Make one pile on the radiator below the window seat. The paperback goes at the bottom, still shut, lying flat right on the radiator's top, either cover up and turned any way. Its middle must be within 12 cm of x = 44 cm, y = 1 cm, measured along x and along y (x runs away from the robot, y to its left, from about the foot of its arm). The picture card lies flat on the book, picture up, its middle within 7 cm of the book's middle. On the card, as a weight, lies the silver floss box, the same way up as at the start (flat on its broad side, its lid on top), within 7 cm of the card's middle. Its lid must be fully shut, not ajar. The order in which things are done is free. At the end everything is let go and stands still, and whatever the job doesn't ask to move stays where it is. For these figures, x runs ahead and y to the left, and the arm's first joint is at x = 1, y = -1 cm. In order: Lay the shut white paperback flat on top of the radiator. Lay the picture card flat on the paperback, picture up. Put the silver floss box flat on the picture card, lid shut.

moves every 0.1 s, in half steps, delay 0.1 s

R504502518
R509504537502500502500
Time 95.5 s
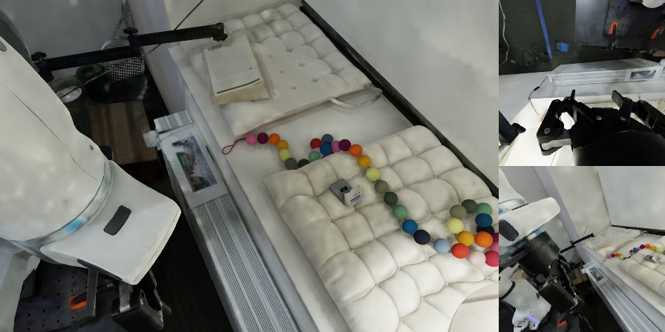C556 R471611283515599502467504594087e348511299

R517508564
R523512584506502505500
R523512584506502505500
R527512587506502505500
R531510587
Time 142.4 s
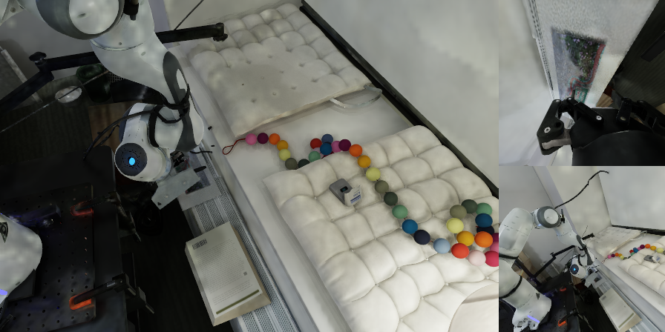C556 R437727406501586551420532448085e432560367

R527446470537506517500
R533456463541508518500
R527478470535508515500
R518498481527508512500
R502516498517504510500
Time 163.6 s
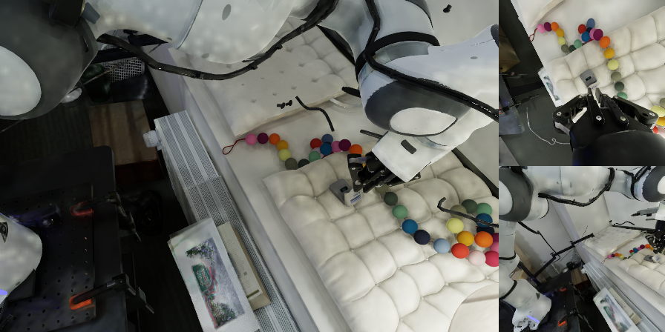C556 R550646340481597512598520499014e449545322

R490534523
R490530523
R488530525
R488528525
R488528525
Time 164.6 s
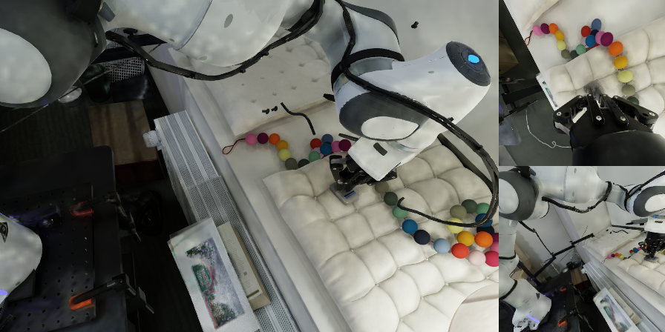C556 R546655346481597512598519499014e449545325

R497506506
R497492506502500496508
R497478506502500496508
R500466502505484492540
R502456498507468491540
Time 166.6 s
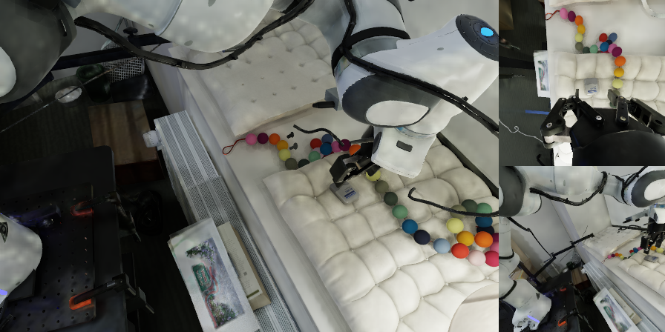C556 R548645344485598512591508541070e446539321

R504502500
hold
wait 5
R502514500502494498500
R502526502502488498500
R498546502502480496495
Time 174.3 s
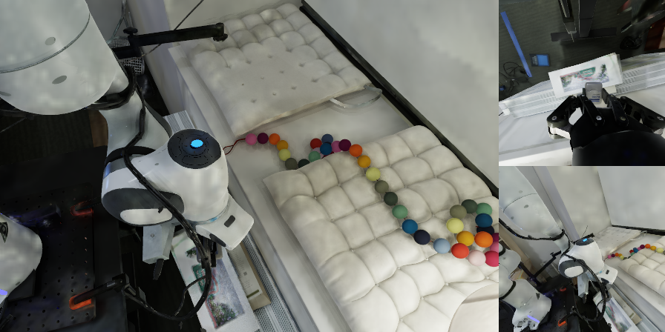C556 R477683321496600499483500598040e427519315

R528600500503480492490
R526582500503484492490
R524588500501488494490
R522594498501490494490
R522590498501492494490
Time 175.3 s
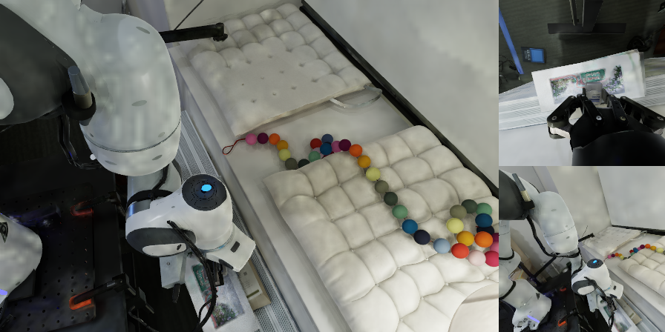C556 R478711320497600499476500597040e448541317

R520526504501492492490
R518514502501492492490
R514510501501494492490
R514506501501494492521
R512504503501494492521
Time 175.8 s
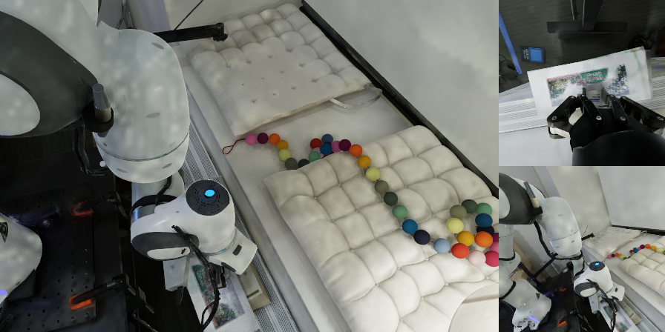C556 R479713320497600499476500597040e450545318

R508504503501494494521
R504504500500496498514
R504482500500496498505
R504464500
R504424500
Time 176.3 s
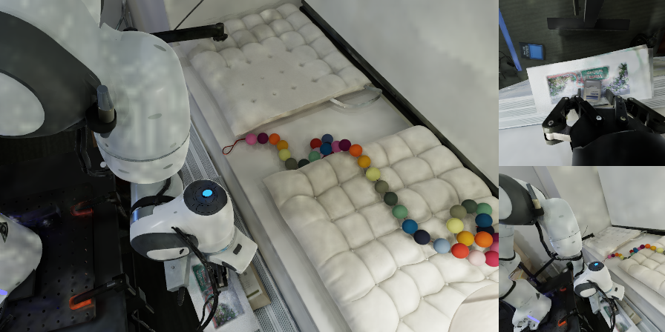C556 R480713321499600500474500597061e449543318

R500386500
R492350497
R482328496
R476362496
R470404495
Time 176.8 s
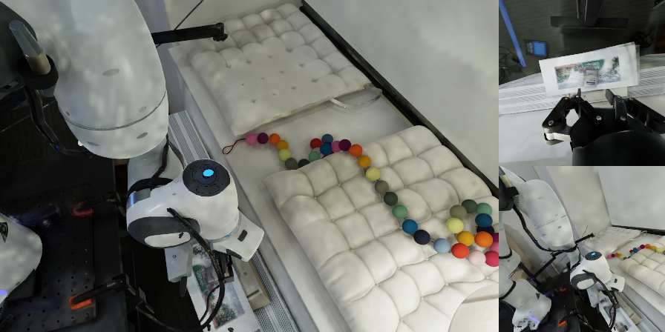C556 R484694321502600499474501596061e441532317

R468448497
R470476497
R474488498
R480490498
R486488499
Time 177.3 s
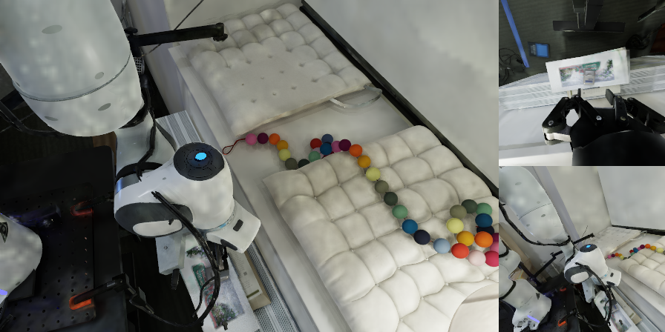C556 R481690321501600499473501596061e433524316

R494486499
R498488500
R500492500
hold
hold
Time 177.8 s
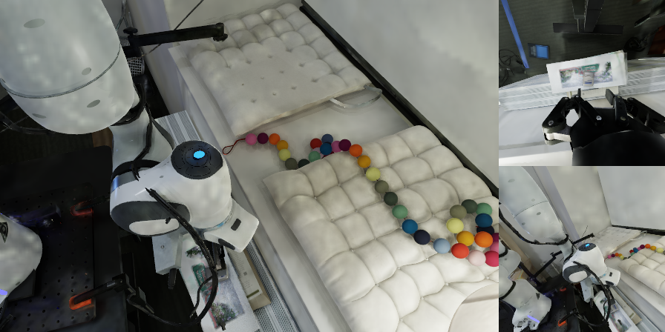C556 R480687320500600500473500596061e432523315

R500504502
R502504500
R502504500
R502504500
R502504500
R502504500
R502504500
R502504500
R502504500
R502504500
R502504500
R502504500
R502504500
R502504500
R504502500
R504502500
R506500501
R504500500
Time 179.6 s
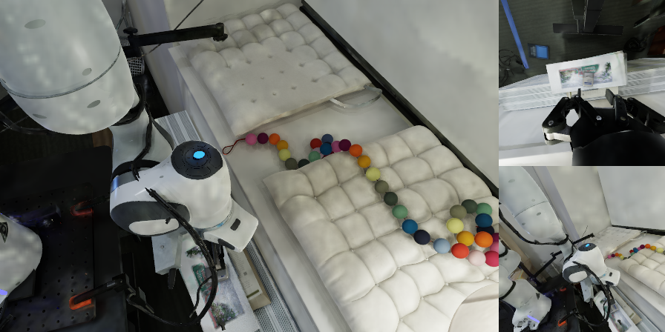C556 R480688321500600500473500596061e432523315

done
